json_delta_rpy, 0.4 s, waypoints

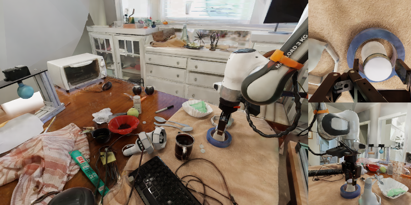R 397 -81 64, 0 -2 -100, 0 100 -2, 58. Camera 362 531 528, 46 -72 -51, -85 -53 -1

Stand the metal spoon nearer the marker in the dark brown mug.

{"arm": {"position": {"x": 4.9, "y": 0.1, "z": 22.6}, "rotation": {"roll": 0.0, "pitch": -0.1, "yaw": 0.1}, "grip": 0.68}}
